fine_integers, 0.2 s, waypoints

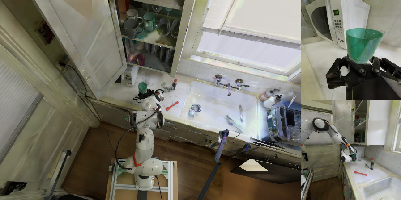R 730 35 76, 85 43 -30, 44 -90 -3, 73. Camera -95 -33 1493, 45 -1 -89, 0 -100 1
73042,3454,7639,-22646,-5006,-16535,7263

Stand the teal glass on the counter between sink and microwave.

72709,3236,5909,-23008,-5101,-16653,3242
